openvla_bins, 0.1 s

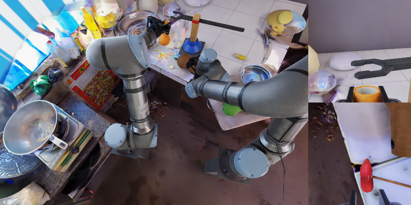R 284 -142 1062, 5 29 96, 78 -61 14, 33. L 84 -509 994, 60 -66 45, 80 52 -30, 35. Camera 973, -11 -41 -91

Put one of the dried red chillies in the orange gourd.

128 129 130 128 128 128 96 128 128 128 128 128 128 1
